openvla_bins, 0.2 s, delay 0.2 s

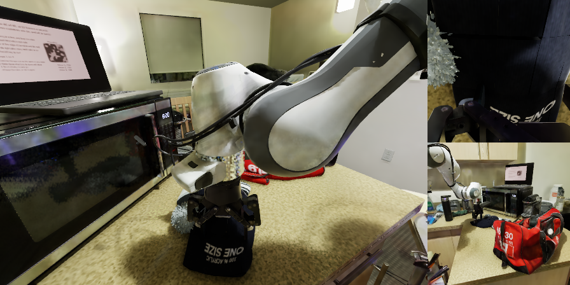R 24 207 393, 5 93 37, 99 0 -14, 88. Camera 371, -5 -93 -37

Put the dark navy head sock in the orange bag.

128 131 129 128 128 128 255
